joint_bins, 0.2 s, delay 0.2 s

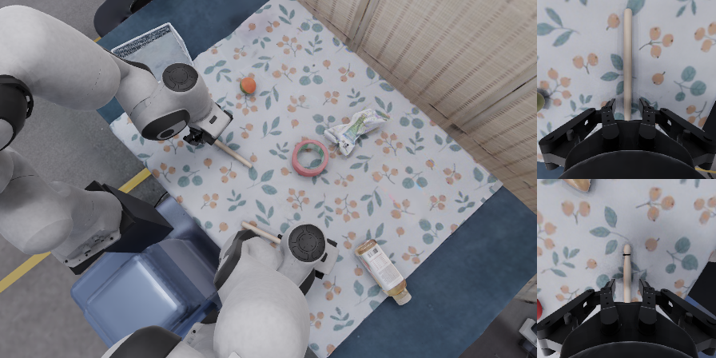R joints 6 4 1 -167 -2 171 35, 328 -205 37, 0 0 -100, -94 -33 0, 44. L joints 0 10 -5 -157 4 167 27, 386 206 38, 0 0 -100, -99 -15 0, 44. Camera 261 -172 1014, 15 15 -98, 71 -71 0

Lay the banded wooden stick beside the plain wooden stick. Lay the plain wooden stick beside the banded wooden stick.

128 134 127 129 127 132 129 133 127 132 130 129 129 131 127 133
